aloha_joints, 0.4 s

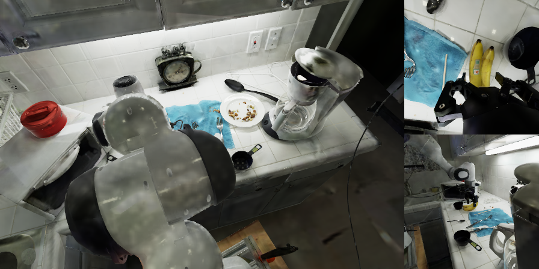R joints -7 12 3 -124 -1 135 -8, 555 -37 39, -1 1 -100, -9 100 1, 83. Camera 20 -25 817, 51 -24 -83, -46 -89 -2
[-0.117, 0.210, 0.047, -2.163, -0.017, 2.360, -0.132, 1.00]

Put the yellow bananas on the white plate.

[-0.113, 0.247, 0.044, -2.196, -0.029, 2.443, -0.121, 1.00]
